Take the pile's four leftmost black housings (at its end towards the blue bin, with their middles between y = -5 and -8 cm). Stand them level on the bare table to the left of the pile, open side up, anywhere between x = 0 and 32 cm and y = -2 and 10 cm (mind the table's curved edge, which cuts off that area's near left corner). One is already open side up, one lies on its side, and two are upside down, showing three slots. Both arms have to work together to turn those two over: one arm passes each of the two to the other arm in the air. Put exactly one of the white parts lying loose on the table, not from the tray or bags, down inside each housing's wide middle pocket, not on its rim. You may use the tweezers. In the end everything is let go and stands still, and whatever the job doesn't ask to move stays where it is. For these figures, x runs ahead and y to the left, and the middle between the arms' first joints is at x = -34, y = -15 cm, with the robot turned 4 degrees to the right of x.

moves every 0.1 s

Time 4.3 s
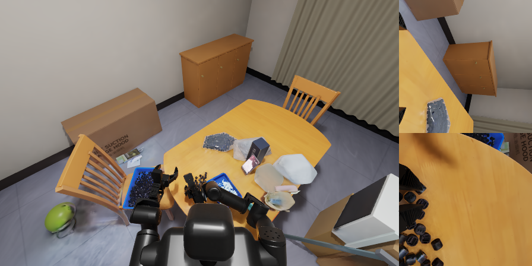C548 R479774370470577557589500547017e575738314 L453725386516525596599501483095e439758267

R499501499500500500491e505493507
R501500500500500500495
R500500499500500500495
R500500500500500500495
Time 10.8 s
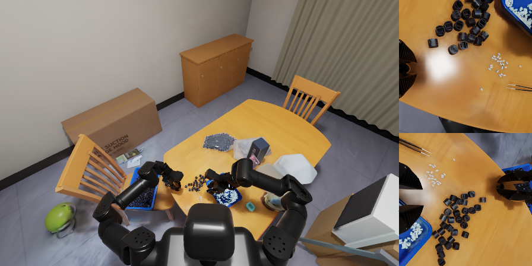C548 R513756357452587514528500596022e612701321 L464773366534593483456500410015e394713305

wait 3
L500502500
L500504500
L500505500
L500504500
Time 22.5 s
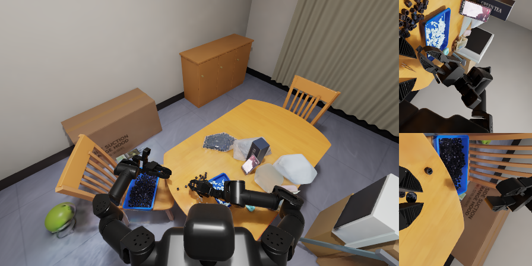C548 R485750364423543548534463586014e612716313 L455735372594508467474455415027e395710308

R509475476523484513500
R510476478523485513500e527501465 L513493492494500493500
R512477481523486513500e518504471 L526485485487500486500
R513477483523486513500 L539482477481501480500
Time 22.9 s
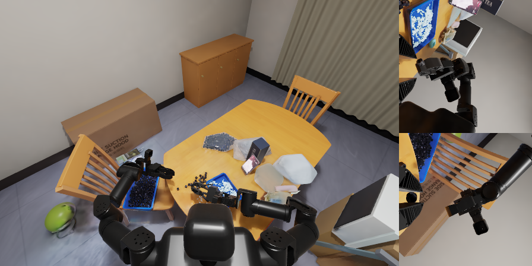C548 R489737354408508538525439575014e622715301 L462730368594490467467449421027e395712306

R513476485524486513500 L546479473479500476500
R511476487524486513500 L543487472484501483500
R508475489524486513500 L536494474491502491500
R499482499518490509500 L528495481496501496500
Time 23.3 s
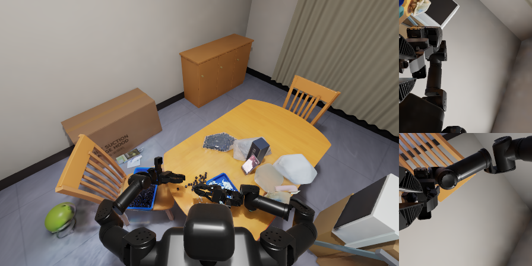C548 R492727347403481516525421556014e621717301 L479724359589465471455443431027e395718301

R491490508511495506500 L522498485
R492494506506498503500e487510508 L511498492
R497497503 L503499497
R500498501
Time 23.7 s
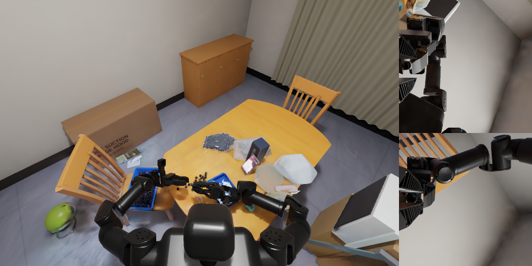C548 R490726349404476511526418551014e616720304 L483724356589465471455443432027e394719300

R500498500
R499498499
hold
hold
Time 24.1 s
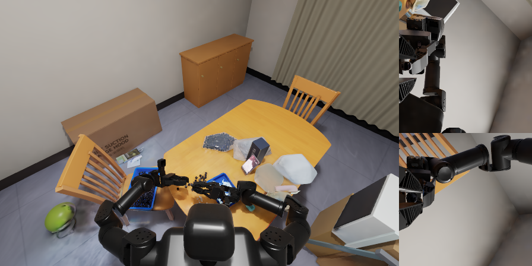C548 R490725349404476511526418551014e616720304 L483724356589464471455442432027e394719300

hold
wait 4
L507501496
L514501493
L513501491
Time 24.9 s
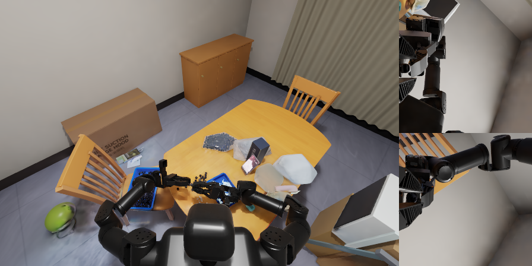C548 R490725349404476511526418551014e616720304 L486724354589465471455443431027e394719300

L510501493
L506501496500500499483
L503501498500500499483
L501501499500500500487
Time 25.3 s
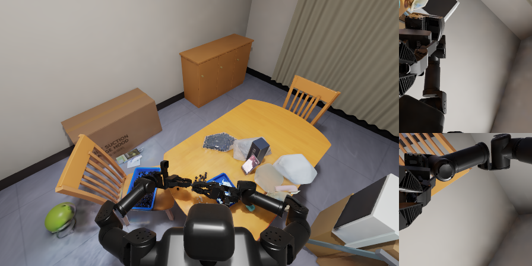C548 R490725349404476511526418551014e616720304 L488724353589464471455443431014e394720299

L501500499500500500495
hold
hold
R501500500500500500514
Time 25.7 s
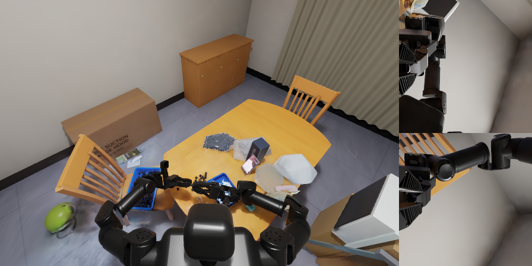C548 R490725349404476511526418551015e617720304 L488724353589464472455443431013e394719299

R501500500500500500513 L501500500500500500506
R512500494499500500510 L493501504502501501500
R523499488 L485502509503501503500
R529502490489505498500 L478505515512504510500
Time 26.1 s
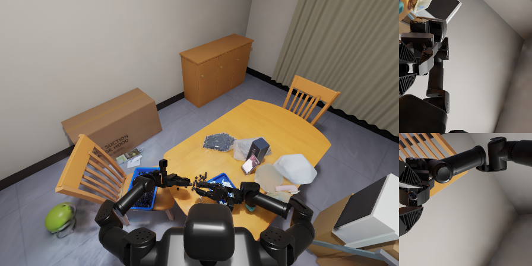C548 R496725347404477513526420553026e621717300 L484726354590470467456444430013e395718301

R529503492480509495500 L474509518520508516500
R533507494474510493500 L476513522524509518500
R536508497471511493500 L479520521524509519500
R537511501470512493500 L483526520524509519500
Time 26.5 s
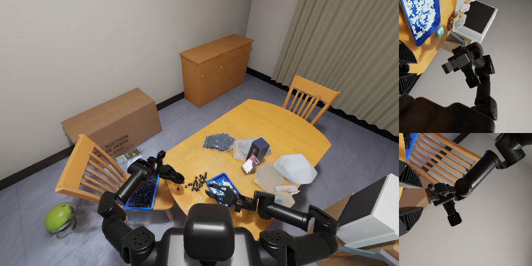C548 R511728347406496535530442576026e634703285 L475734361587509451459459419013e398712310

R536511502470512493500 L485528519525509518500
R536511503470512493500 L487530517524510518500
R536508504471512493500 L486530516524510519500
R536507505472512492500 L486530516524510519500
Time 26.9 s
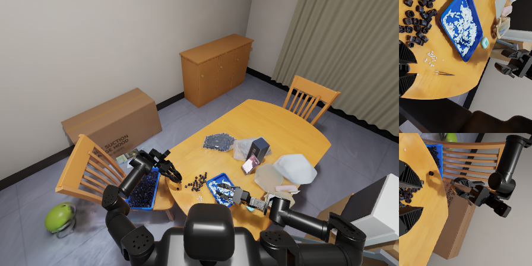C548 R526733350415526546541477588026e640687272 L469748368570550450455477414013e401708316

R535507505473512492500 L486530517524510519500
R529504504479509494500 L489532514524510519500e498485504
R523502504484507495500 L491532511524510519500e494485501
R513501504491504497500 L491532506523510519500
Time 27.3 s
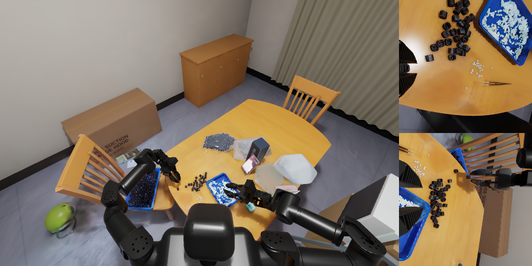C548 R537736351424547545551500586026e640678266 L464763374545583466447494415013e401704317

R503498502 L495531503521510517500
L498525499513506511500
L500520498505503505500
L498514499
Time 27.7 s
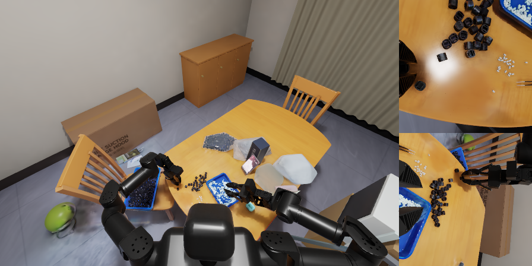C548 R537736351424547545551500586026e640678265 L463772375530593478441500419013e399703316

L499510499
L499505500
L499504500
L500502500500500500514
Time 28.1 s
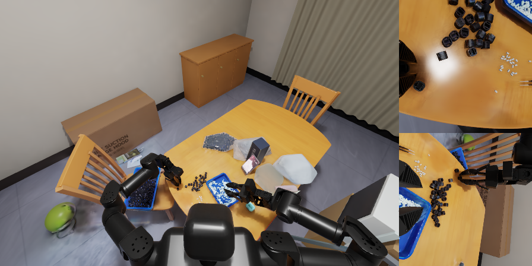C548 R537736351424547545551500586026e640678266 L463774374530593478441500419014e400704316

L500502500500500500510
Re500495502 L499501500500500500507
Re500495502
hold
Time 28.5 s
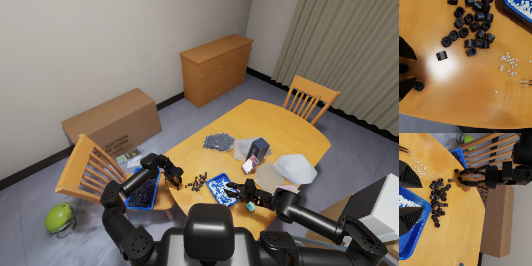C548 R537736351424547545551500586026e640677266 L463774374530593478441500419022e400704316

hold
hold
hold
hold
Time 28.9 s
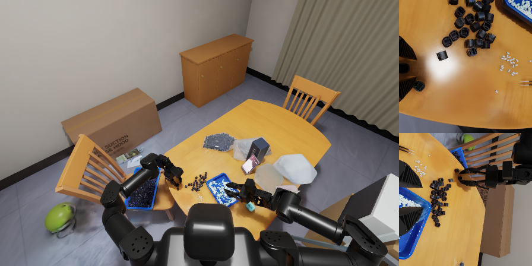C548 R537736351424547545551500586026e640677266 L463775374530593478441500419022e400704316

hold
hold
L500494500500496499500
L501487500499492497500
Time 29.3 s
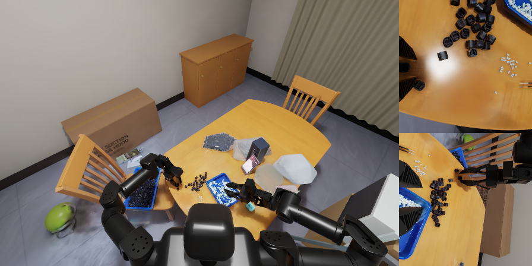C548 R537736351424547545551500586026e640677266 L463773374532592479444500417022e398704315

L507484500499483493500
L512485500499475490500
L516492496498472490500
L519497496498472490500
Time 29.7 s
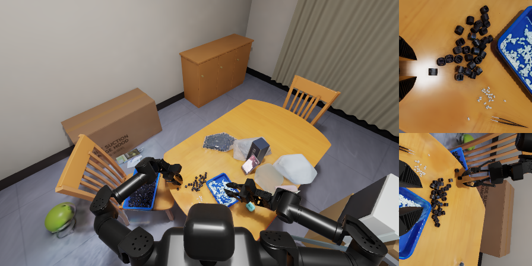C548 R537736351424547545551500586026e640677266 L468769375550586493479504402022e392703307

L521500494497473489500
L519501494497473489500
L517502494498476491500
L515502495498479492500
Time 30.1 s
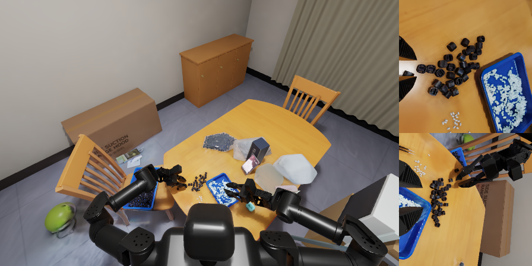C548 R537736351424547545551500586026e640677266 L475770374561579510515502401022e388705301

L509500496499489496500
L502500497e500506496
L500498501e501505498
L502499500
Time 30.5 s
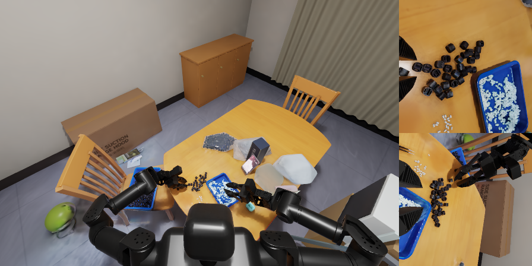C548 R537736351424547545551500586026e640677266 L477770373562577516524500403022e388707299

L501499500
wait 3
L507501502500502500500
L513503504500504500500
L514504505500504500500
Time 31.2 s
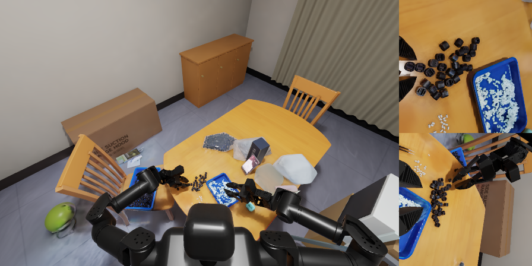C548 R537736351424547545551500586026e640677266 L481771374563577513521500402022e390709301

L511504505500503500500
L506505503
L501507501
L499507500
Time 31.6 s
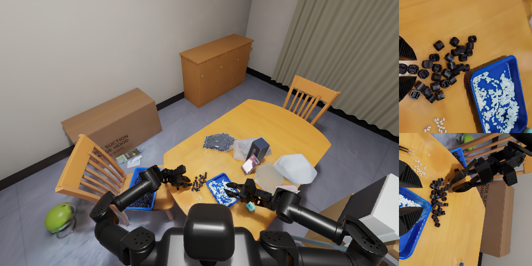C548 R537736351424547545551500586026e640677266 L483772375563577512519500402022e392710303

L500507499
L500505500500500500487
L500503500500500500487
L500502500500500500490
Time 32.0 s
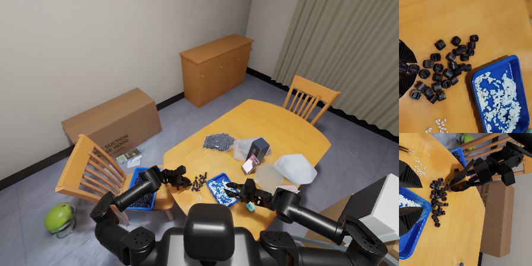C548 R537736351424547545551500586026e640677266 L483773375563577512519500402015e392711303

hold
L499502500
L499502500
L499502499499500500505
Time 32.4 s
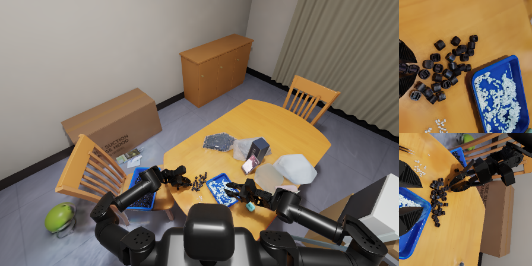C548 R537736351424547545551500586026e640677266 L483773375563576512518501402015e392711303

hold
hold
hold
L498491500500498500500
L496480502500496500500
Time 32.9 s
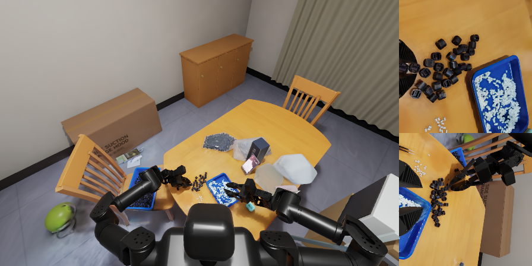C548 R537736351424547545551500586026e640677266 L482772374563577512520499402015e391710303

L476478517501487500500
L457483530501478500500
L453495529500478501500
L460501525500481500500
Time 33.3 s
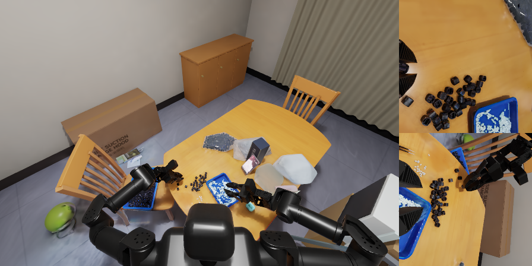C548 R537736351424547545551500586026e640677266 L468768384557577529546500411015e388707299

L476510515500486500500
L487517507500491500500
L498514500500496499500
L500507500
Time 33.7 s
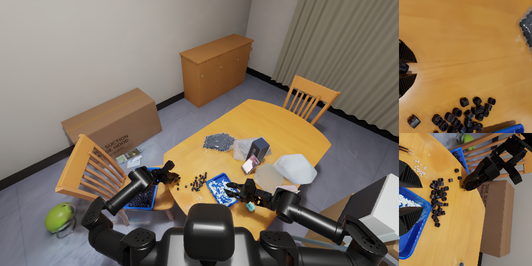C548 R537736351424547545551500586026e640677266 L462773387553577536556500417015e387708297

L500502501
L500501501
L499501501500500500514
L499501501500500500509
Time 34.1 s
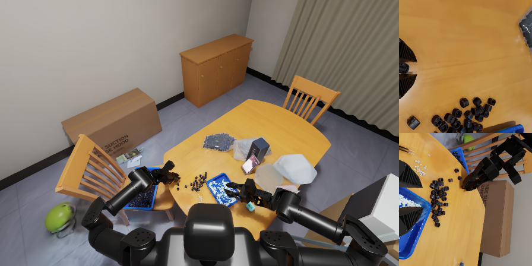C548 R537736351424547545551500586026e640677266 L462774387553576536556500417020e387709297

L500501500500500500506
hold
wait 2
L501491500497498502500
L500483500494495504500
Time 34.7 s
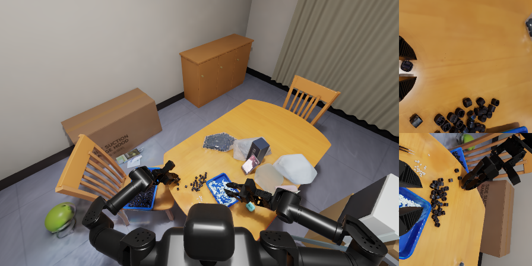C548 R537736351424547545551500586026e640677266 L462773386551579534558498419023e389709299

L503476502493492506500
L503478500491490509500
L508482497490490509500
L509484496490489508500
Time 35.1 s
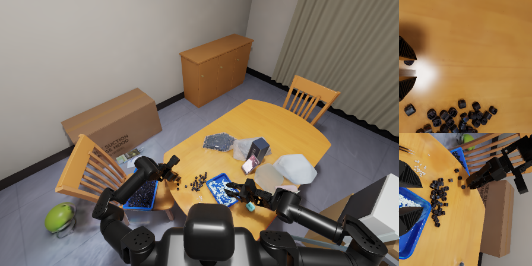C548 R537736351424547545551500586026e640677266 L464767384534590527570495429023e396709310

L511490493489489508500
L512493492489489507500e519479529
L506498490488487510500e513467526
L507500489486486511500e514465525
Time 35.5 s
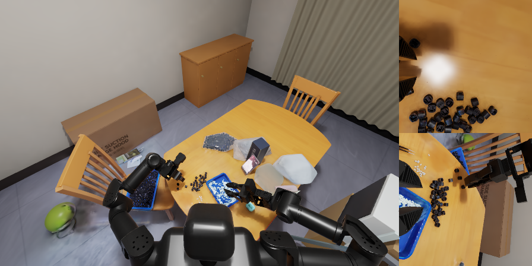C548 R537736351424547545551500586026e640677266 L470765379523596517580491441023e405705321

L506502489486486512500e517467523
L505503490488488512500
L505505490488489511500
L506506490488489511500
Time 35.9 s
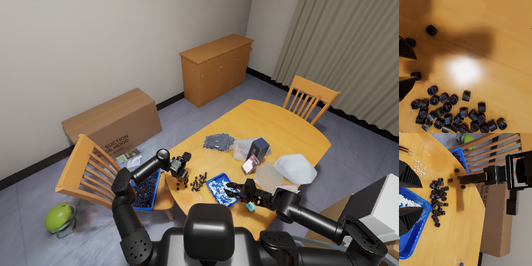C548 R537736351424547545551500586026e640677266 L474767374506600500591495458023e413695329

L506507490489489510500
L507508491490490509500e523479514
L503505496494494506500e515481509
L497499502499498504500
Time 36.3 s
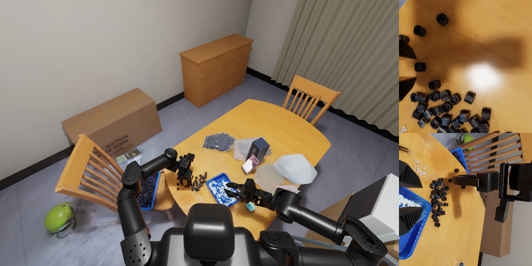C548 R537736351424547545551500586026e640677266 L476769371497599488595500469023e420690333

L497499502
hold
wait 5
L502507504500498500500
L504514508501496500500
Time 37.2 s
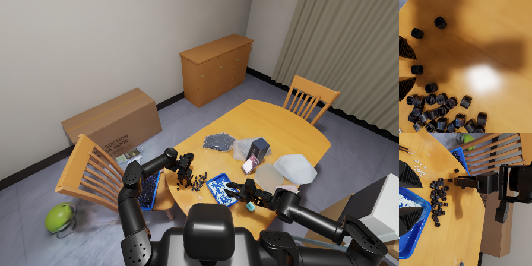C548 R537736351424547545551500586026e640677266 L476770372496599489596501471023e421690334

L503516504500497499500
L502513500e504497502
L501510500e504493502
L498507502
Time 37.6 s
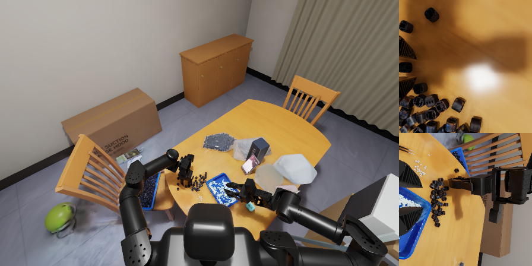C548 R537736351424547545551500586026e640677266 L477775373497599488596499473023e423690334

L499505501500500501487
L500503499500500500487
L500502499500500500490
hold
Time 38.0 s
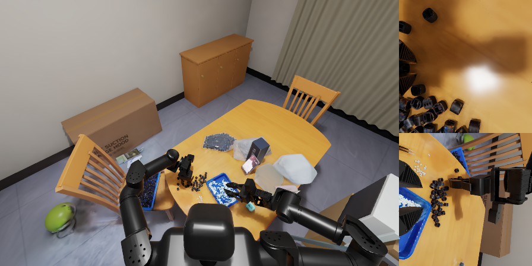C548 R537736351424547545551500586026e640677266 L477776373497599488596500473014e422690334

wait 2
L500492500502500499506
L500484500504500498500
L499479500514502494500
L498479499522504491500
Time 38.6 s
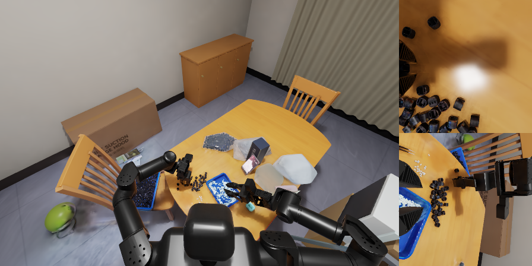C548 R537736351424547545551500586026e640677266 L476771374502600503596499472014e413688329

L496482490523505489500
L496488485522505489500
L493494481522505489500
L492496481523505489500
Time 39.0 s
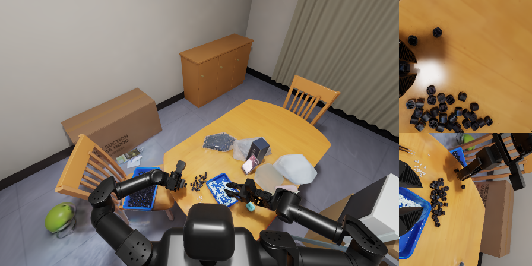C548 R537736351424547545551500586026e640677266 L472767370518591537594496465014e391691310

L491498479522505489500
L492499479521505489500
L491501479521505490500
L491503477521504490500
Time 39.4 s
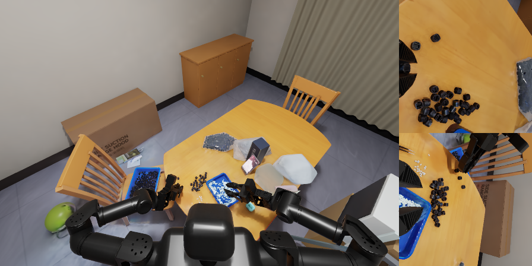C548 R537736351424547545551500586026e640677266 L468764366534568565590497457014e379693286

L490506477520504489500
L490510477519504490500
L489517481519503490500
L492522485520503490500
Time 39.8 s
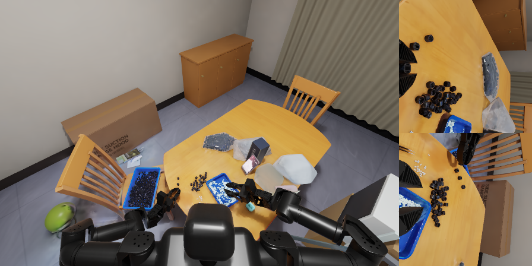C548 R537736351424547545551500586026e640677266 L465765360547536581587499450014e377696274

L494527489515503493500
L497527494510502495500
L498517499505500498500
L500511499
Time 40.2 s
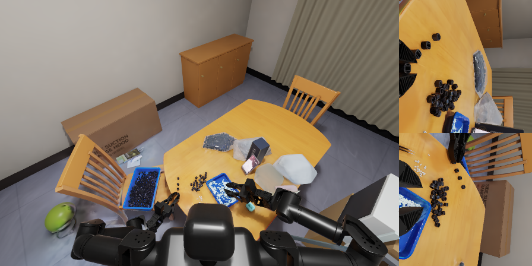C548 R537736351424547545551500586026e640677266 L464773358550522584586500448014e380705280

L500503500
L500502500e500503497
L500502500500500500514
L500501500500500500510
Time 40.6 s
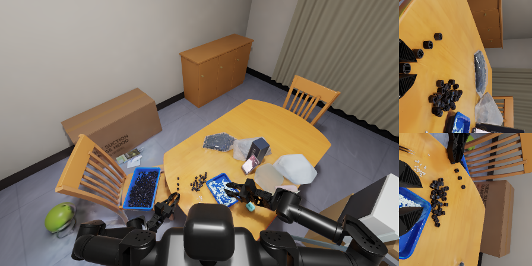C548 R537736351424547545551500586026e640677266 L464774357550522584586500449019e380706279

L500500501500500500507
hold
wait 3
L500492500
L500485500
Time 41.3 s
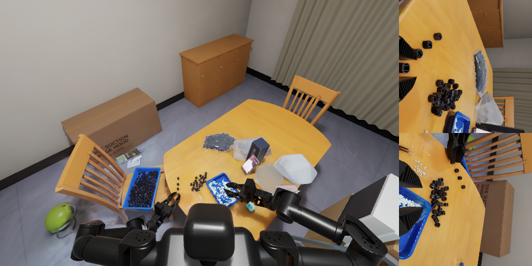C548 R537736351424547545551500586026e640677266 L464772357550523583586500448023e380705279

L507482494496497502500
L515483487491494504500
L530486474483488505495
L540493465476483508495
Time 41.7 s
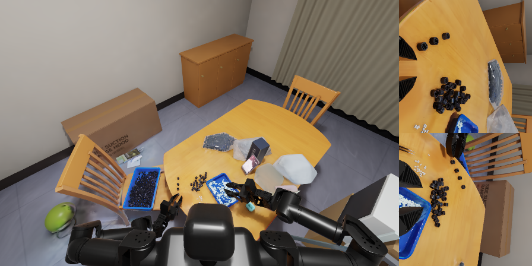C548 R537736351424547545551500586026e640677266 L469770350532545583593500464021e380702279

L548495461477486506495
L545496466480488505495
L532504476484491504495
L525505485490494502495e530534524
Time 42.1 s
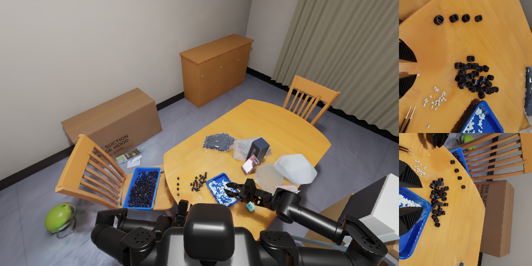C548 R537736351424547545551500586026e640677266 L484771338514568572598500481016e390716295

L510505493495496502495e516520508
L505502497498499500495
hold
hold
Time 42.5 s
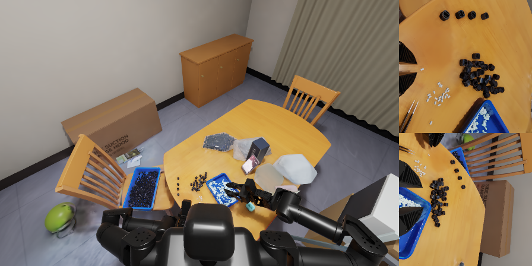C548 R537736351424547545551500586026e640677266 L486772337512571570599500484011e394722296

hold
hold
L501502508500491500500
L499505518501482498500
L502504510499485500500e566595379
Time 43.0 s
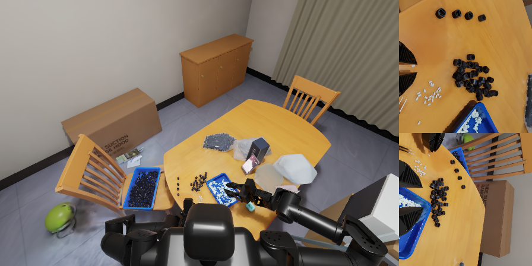C548 R537736351424547545551500586026e640677266 L490771340508569572600498490010e402734285

L496506512497480501500e605590366
L484512518496472502500e625571378
L472522511493475503500e595538409
L477526498492486502500e548509450
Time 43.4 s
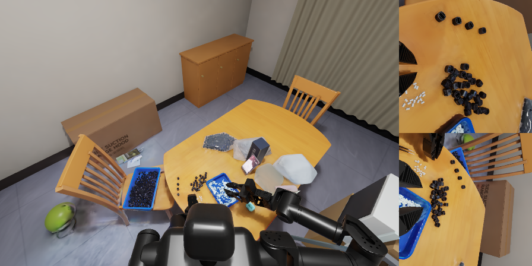C548 R537736351424547545551500586026e640677266 L488773345491570571599500513010e432756254

L492513498497496501500
L499505500
L500502500500500500495
L500501500500500500495e510500489
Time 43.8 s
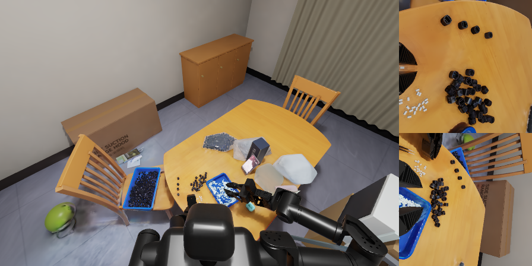C548 R537736351424547545551500586026e640677266 L487775345490571570599500514006e435756250

L499501499500500500495e510500489
L499501499
hold
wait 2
L499492500500505500500
